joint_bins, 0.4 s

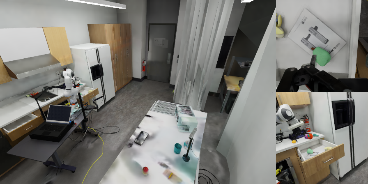R joints 65 -3 -37 -140 -17 144 -33, 224 -457 275, -5 -18 -98, 26 95 -19, 87. Camera -1600 1720 1543, 19 -86 -48, -98 -21 0

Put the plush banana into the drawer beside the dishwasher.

116 149 126 139 142 143 106 253
